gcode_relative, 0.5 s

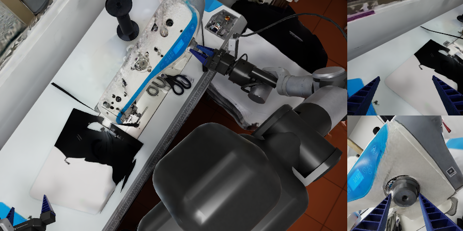R 384 -338 103, 97 25 0, 18 -69 -70, 55. L 339 414 202, 74 -33 -58, -37 -93 5, 103. Camera 137 -3 1114, 11 -10 -99, -68 -74 0

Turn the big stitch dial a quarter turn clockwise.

T1 G91 G1 X-0.5 Y-1.2 Z-0.5 A0.5 B-0.1 C-0.3 S67.4
